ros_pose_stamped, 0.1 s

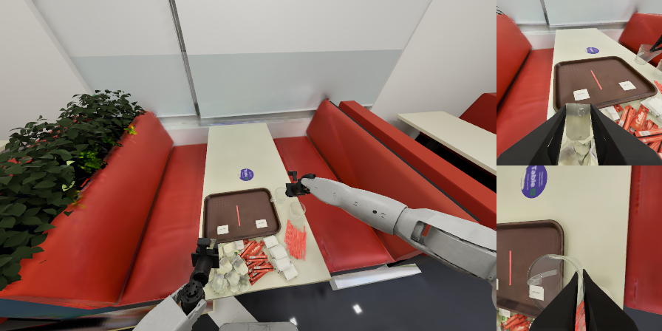R 696 -168 104, 37 27 -89, 16 -96 -23, 7. L 417 214 144, 91 -7 -41, -8 -100 0, 39. Base. Camera 159 61 847, 72 -1 -70, -1 -100 0
right_pose: {position: {x: 0.6964, y: -0.1677, z: 0.1040}, orientation: {x: -0.970, y: -0.055, z: -0.199, w: 0.128}}
right_gripper: {position: 0.0072}
left_pose: {position: {x: 0.4166, y: 0.2135, z: 0.1439}, orientation: {x: 0.839, y: -0.032, z: 0.543, w: 0.022}}
left_gripper: {position: 0.0385}
base: {forward: 0.0000, left: 0.0000, turn_left: 0.000}

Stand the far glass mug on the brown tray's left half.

right_pose: {position: {x: 0.6911, y: -0.1354, z: 0.1044}, orientation: {x: -0.969, y: -0.061, z: -0.198, w: 0.131}}
right_gripper: {position: 0.0000}
left_pose: {position: {x: 0.4164, y: 0.2133, z: 0.1438}, orientation: {x: 0.839, y: -0.032, z: 0.542, w: 0.021}}
left_gripper: {position: 0.0276}
